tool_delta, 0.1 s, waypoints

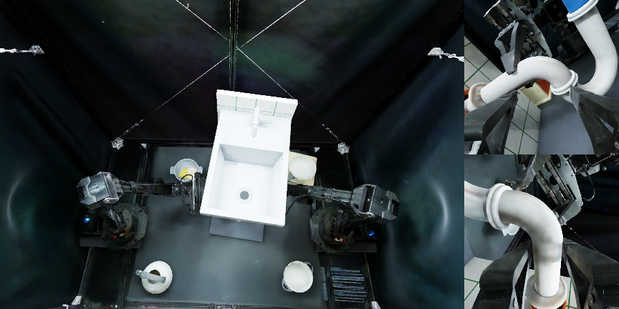R 21 1019 359, -95 28 14, -28 -96 2, 29. L -30 1039 337, 100 -3 -4, -2 57 -82, 58. Camera 1236, 2 90 44, 100 -2 0

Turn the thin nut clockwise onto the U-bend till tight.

R500500500501500500471 L498532504532498467501
